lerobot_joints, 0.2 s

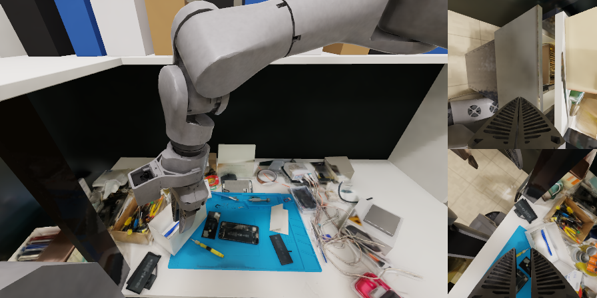R joints 26 -10 -96 -123 69 -65 27, 47 140 432, 6 20 -98, 81 56 16, 27. L joints 157 -3 -47 -117 -111 44 5, -129 440 195, 71 -3 -71, 71 -3 71, 0. Base. Camera -231 26 831, 84 1 -54, 1 -100 -1
{"right_j1.pos": 26.5, "right_j2.pos": -9.6, "right_j3.pos": -96.5, "right_j4.pos": -123.1, "right_j5.pos": 68.7, "right_j6.pos": -64.6, "right_j7.pos": 26.9, "right_grip.pos": 23, "left_j1.pos": 157.5, "left_j2.pos": -3.0, "left_j3.pos": -47.0, "left_j4.pos": -117.4, "left_j5.pos": -111.0, "left_j6.pos": 44.3, "left_j7.pos": 5.4, "left_grip.pos": 0, "forward.pos": 0.0, "left.pos": 0.0, "turn_left.pos": 0.0}

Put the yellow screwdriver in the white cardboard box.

{"right_j1.pos": 26.3, "right_j2.pos": -9.4, "right_j3.pos": -97.3, "right_j4.pos": -122.3, "right_j5.pos": 72.4, "right_j6.pos": -64.4, "right_j7.pos": 24.1, "right_grip.pos": 23, "left_j1.pos": 157.5, "left_j2.pos": -3.0, "left_j3.pos": -47.0, "left_j4.pos": -117.4, "left_j5.pos": -111.0, "left_j6.pos": 44.3, "left_j7.pos": 5.4, "left_grip.pos": 0, "forward.pos": 0.0, "left.pos": 0.0, "turn_left.pos": 0.0}
